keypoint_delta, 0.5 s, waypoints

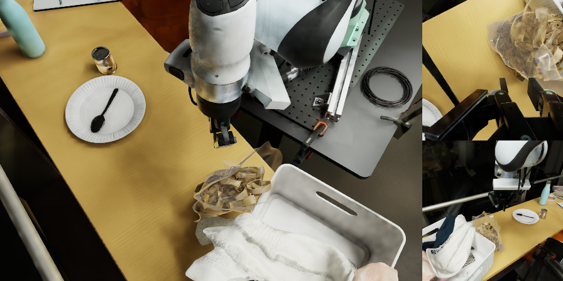R 11 653 348, 0 100 -4, 23 -4 -97, 31. Camera 919, 0 89 46, 100 0 0

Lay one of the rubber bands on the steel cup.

R569486431505498501498502520
